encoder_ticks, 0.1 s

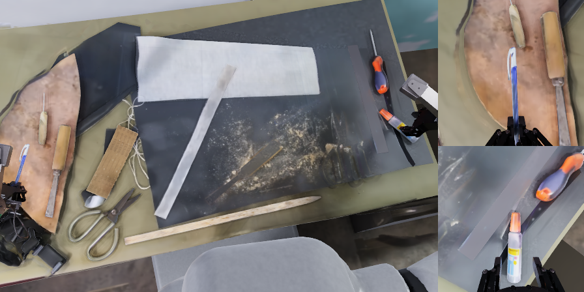R joints 13 60 -40 -47 22 7 43, 342 -549 67, 26 16 -95, 59 -80 3, 45. L joints -10 69 49 -77 -52 23 -9, 385 492 106, 44 -4 -90, -36 -92 -14, 6. Camera 108 28 1301, 22 -5 -97, -21 -98 0
2197,2731,1595,1509,2294,2133,2535,45,1931,2830,2605,1169,1461,2306,1951,6

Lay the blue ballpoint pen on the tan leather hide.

2240,2646,1578,1617,2257,2097,2497,46,1937,2784,2606,1207,1449,2296,1986,0
